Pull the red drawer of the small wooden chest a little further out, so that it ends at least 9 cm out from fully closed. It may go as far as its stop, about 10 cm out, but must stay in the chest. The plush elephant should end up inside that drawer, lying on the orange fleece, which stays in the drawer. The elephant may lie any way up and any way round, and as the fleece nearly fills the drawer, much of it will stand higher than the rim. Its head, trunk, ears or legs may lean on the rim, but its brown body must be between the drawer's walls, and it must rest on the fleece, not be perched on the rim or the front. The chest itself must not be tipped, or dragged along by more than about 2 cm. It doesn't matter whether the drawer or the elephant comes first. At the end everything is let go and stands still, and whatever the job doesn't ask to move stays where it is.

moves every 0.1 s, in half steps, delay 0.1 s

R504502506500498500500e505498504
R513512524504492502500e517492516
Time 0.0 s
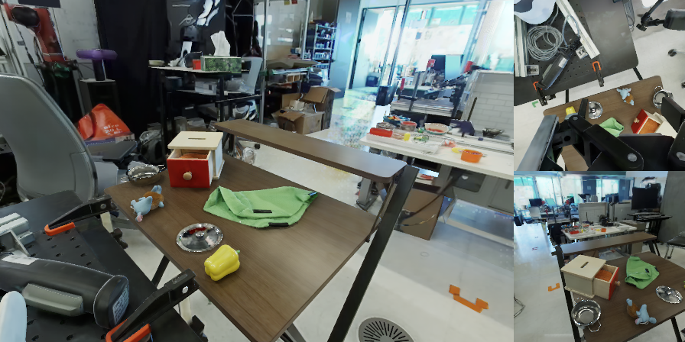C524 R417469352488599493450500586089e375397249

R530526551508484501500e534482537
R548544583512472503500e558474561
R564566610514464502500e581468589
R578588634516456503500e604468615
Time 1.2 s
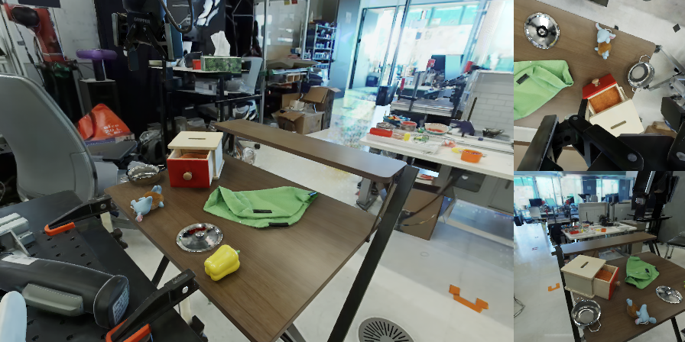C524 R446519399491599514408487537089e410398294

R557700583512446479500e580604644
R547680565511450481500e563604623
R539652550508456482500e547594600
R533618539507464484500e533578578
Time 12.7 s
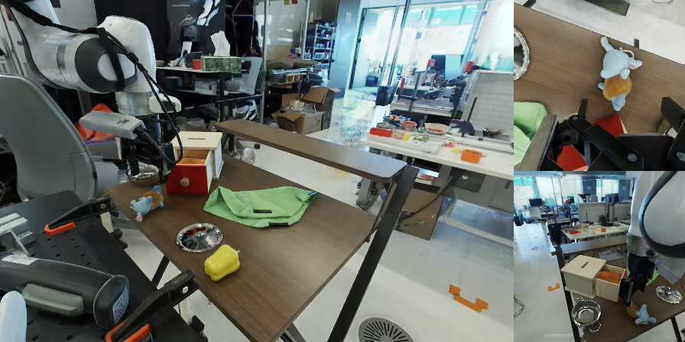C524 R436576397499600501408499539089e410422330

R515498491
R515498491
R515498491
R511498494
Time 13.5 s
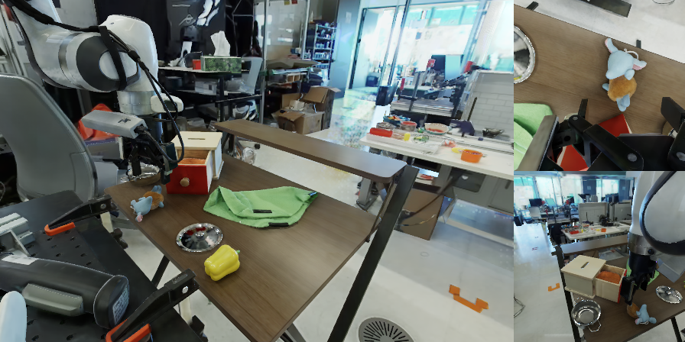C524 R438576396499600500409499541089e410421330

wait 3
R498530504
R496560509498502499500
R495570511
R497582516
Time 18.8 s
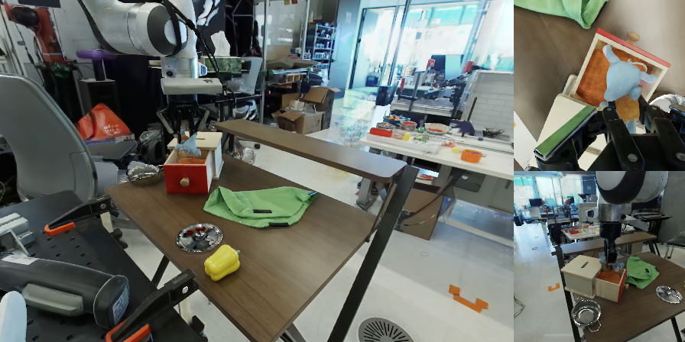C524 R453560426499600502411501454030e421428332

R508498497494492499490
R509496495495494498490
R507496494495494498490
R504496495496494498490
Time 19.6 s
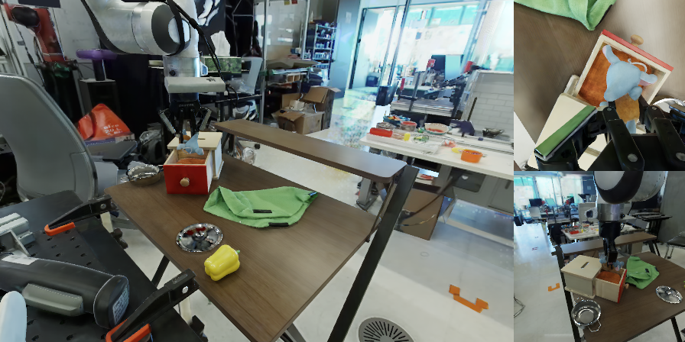C524 R454560426500600500413500451030e422429332

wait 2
R496524498500494500490
R496548498500490500490
R496558498500490500490
R498558504503494499490
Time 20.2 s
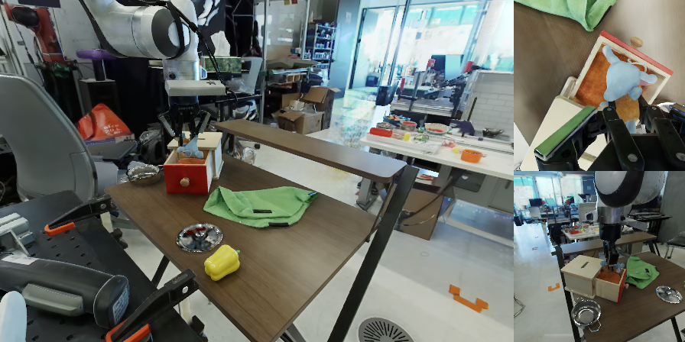C524 R453563425500600498415499448030e422431333

R502550510
R505544513
R505528513505500498520
R506516511505500498520
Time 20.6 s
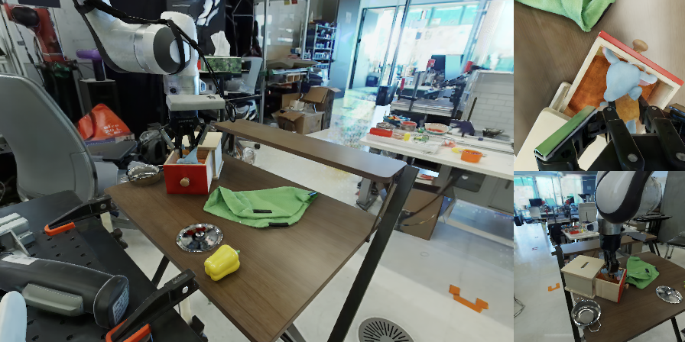C524 R453572424499600497416498446030e423435335

R506506511505500498520
R504502511505500498513
R504500511
R503500508
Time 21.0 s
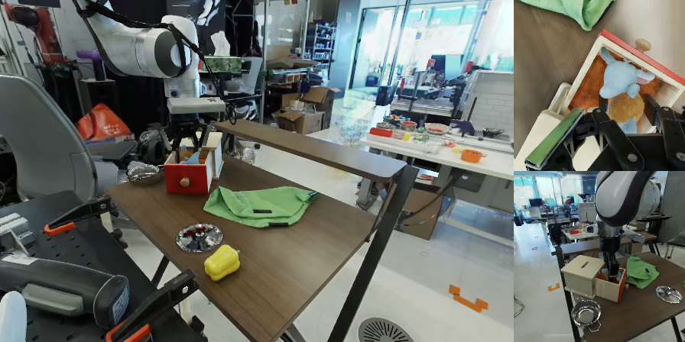C524 R453572425499600497416498446050e423436336

R504502506
hold
hold
hold
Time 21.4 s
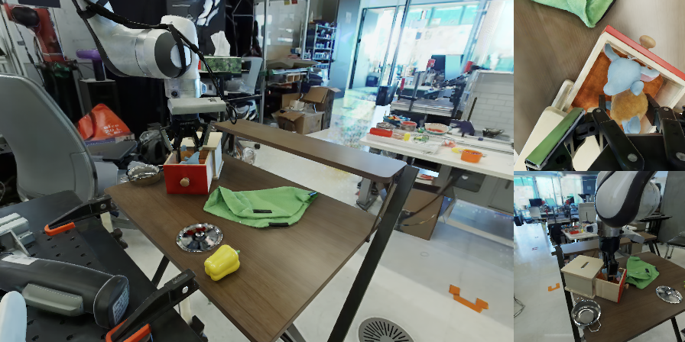C524 R453572426500600499416500446050e423436336

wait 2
R499474497
R499448497
R499408497
R496374494
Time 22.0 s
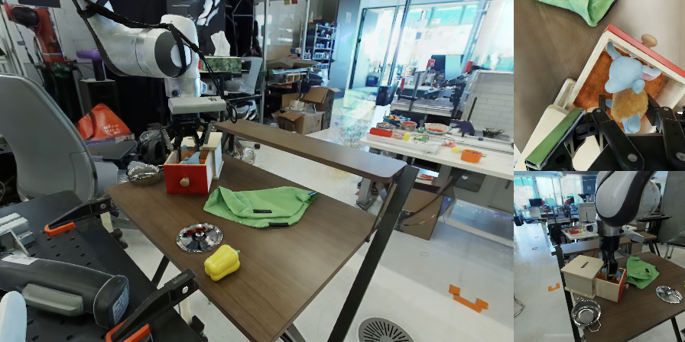C524 R454570427500600501416501446050e423435335

R494348484
R489336475
R487348470494500504539
R484366467494500504539
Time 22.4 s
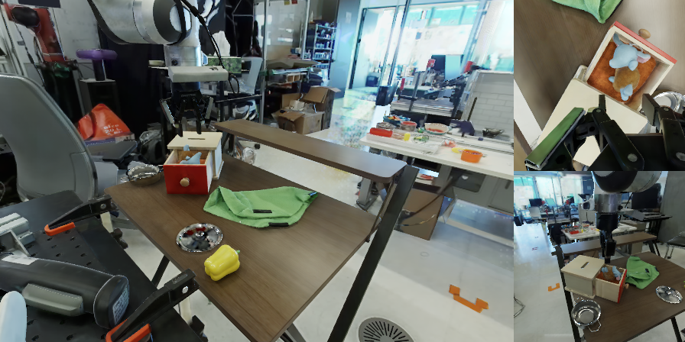C524 R455551430502600502416502446052e421427330

R484412467494500504536
R485452469494500504526
R485482471494500504517
R486494474494500504507
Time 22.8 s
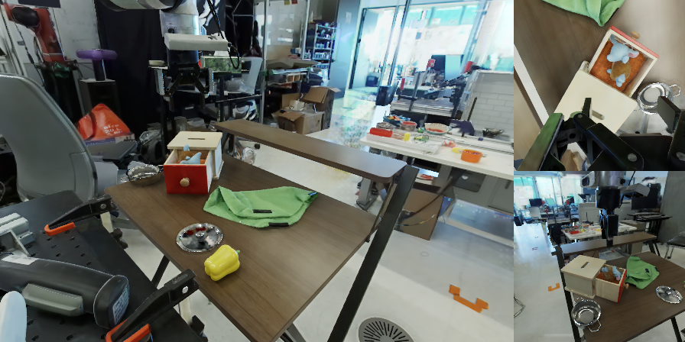C524 R455538429502600502416503446085e419420325

R487496476494500504500
R487492481
R490488484
R492488488
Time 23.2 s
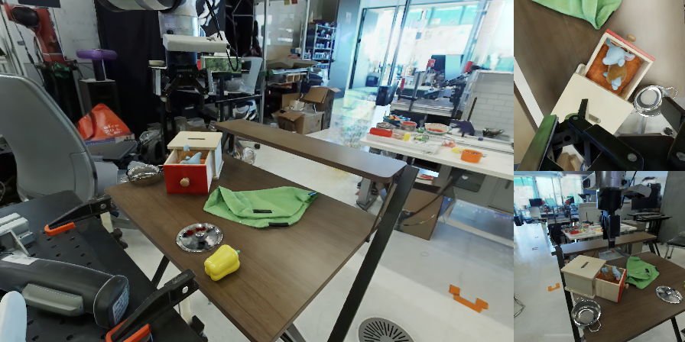C524 R454539427501600500416501446089e419419325

R495490491
R497494497
hold
hold
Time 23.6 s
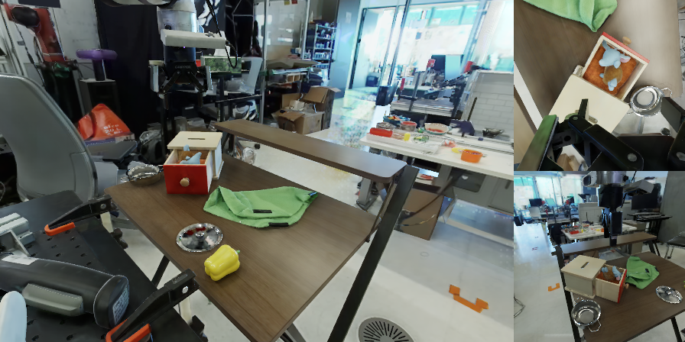C524 R454537425500600499416500446089e419418324

R499504502
R498504504
R498502504
R500502504
R500502504
R501502503
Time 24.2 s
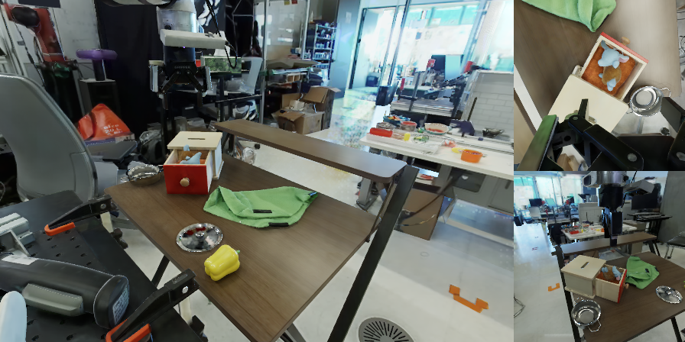C524 R453537425500600499416500446089e419418324

R501502503
R501502503
R501502503
R501502503
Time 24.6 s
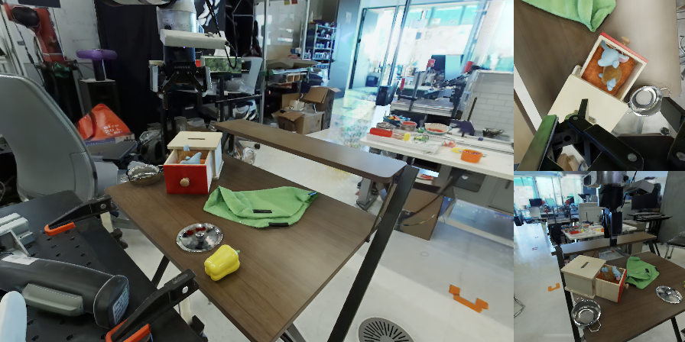C524 R453537425500600499416499446089e419418324

R501502503
R501502503
R501502503
R501502503
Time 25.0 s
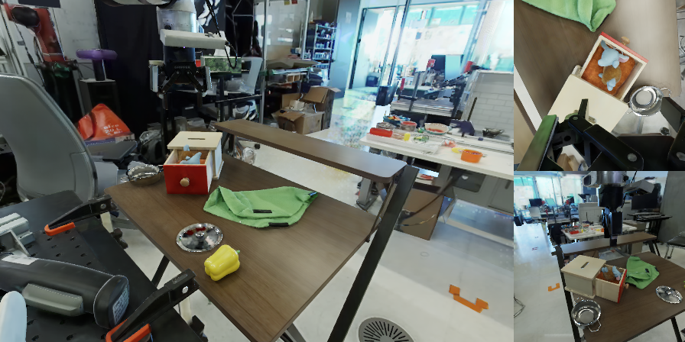C524 R453537425500600499416499446089e419418324

R501502503
R501502503
R501502503
R501502503
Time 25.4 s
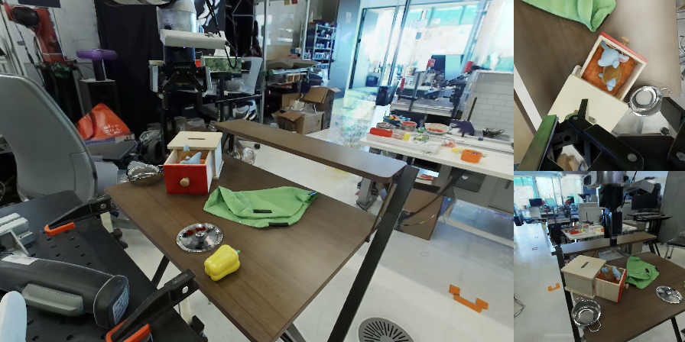C524 R453537425500600499416499446089e419418324

R501502503
R501502503
R503502503
R503500503
R502500505
done
